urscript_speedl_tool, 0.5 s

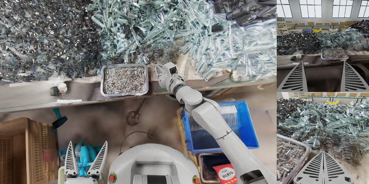R 86 784 389, -32 58 75, 92 0 40, 0. L -200 612 -14, -1 36 93, 100 1 0, 119. Camera 796, -2 95 30, 100 2 0

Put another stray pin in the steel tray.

speedl(in_tool([0.034, -0.108, -0.055, 0.00, 0.00, 0.00]), a=5) # right
rq_move(255) # right
speedl(in_tool([0.000, 0.000, 0.000, 0.00, 0.00, 0.00]), a=5) # left
rq_move(2) # left
